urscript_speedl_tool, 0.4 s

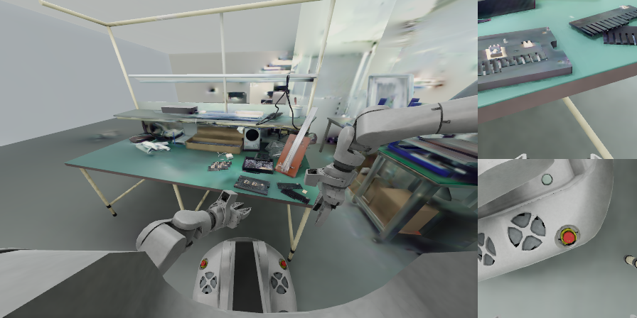R 321 480 363, -6 100 0, 36 3 93, 73. L 28 515 434, 52 54 66, 79 0 -62, 35. Base. Camera 582, 0 50 87, 100 0 0

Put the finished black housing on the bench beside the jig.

speedl(in_tool([0.000, 0.000, 0.000, 0.00, 0.00, 0.00]), a=5) # right
rq_move(99) # right
speedl(in_tool([0.000, 0.000, 0.000, 0.00, 0.00, 0.00]), a=5) # left
rq_move(179) # left
set_base([0.045, -0.016, 0.073])
